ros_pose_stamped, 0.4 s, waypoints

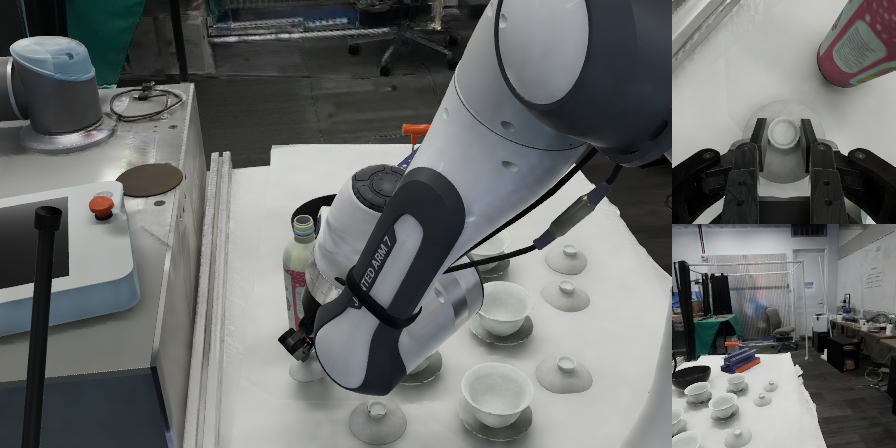R 460 297 70, 34 29 -90, 75 -66 7, 25. Camera -253 203 732, 83 6 -55, 5 -100 -4
pose: {position: {x: 0.4601, y: 0.2975, z: 0.0703}, orientation: {x: -0.884, y: -0.408, z: -0.219, w: 0.062}}
gripper: {position: 0.0252}

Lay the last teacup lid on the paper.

pose: {position: {x: 0.4468, y: 0.3054, z: 0.0548}, orientation: {x: -0.894, y: -0.334, z: -0.279, w: 0.103}}
gripper: {position: 0.0001}
